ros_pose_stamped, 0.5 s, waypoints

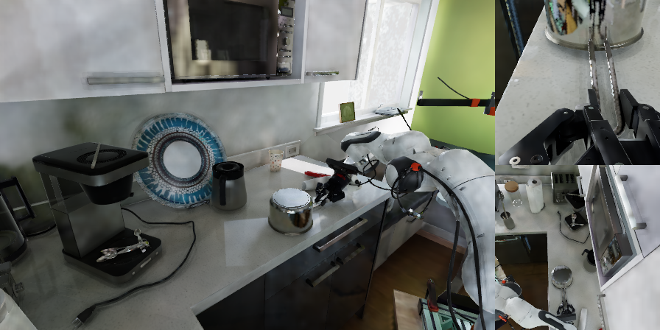R 456 -456 24, 39 83 -40, 91 -42 0, 28. Camera 323 539 561, 40 -84 -36, -90 -43 0
pose: {position: {x: 0.4565, y: -0.4559, z: 0.0237}, orientation: {x: -0.706, y: -0.449, z: -0.462, w: 0.294}}
gripper: {position: 0.0280}

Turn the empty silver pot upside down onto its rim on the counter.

pose: {position: {x: 0.4563, y: -0.4545, z: 0.0266}, orientation: {x: -0.706, y: -0.450, z: -0.460, w: 0.296}}
gripper: {position: 0.0004}
